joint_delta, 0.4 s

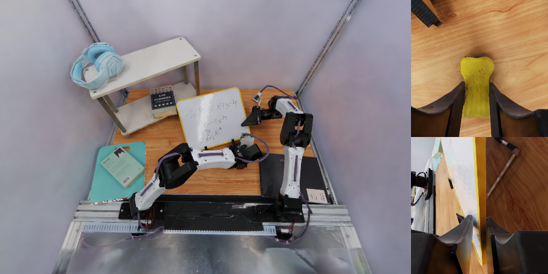R joints -4 148 120 -74 -77 -47, 445 -178 73, 1 97 -23, 55 -20 -81, 16. L joints -67 131 97 -28 -30 -41, 258 -144 24, 61 -18 -77, -30 -95 -1, 24. Camera -113 11 861, 51 2 -86, 2 -100 -1

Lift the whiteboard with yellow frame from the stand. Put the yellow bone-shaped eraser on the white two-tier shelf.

R500507500498512496495 L498480499481499498495
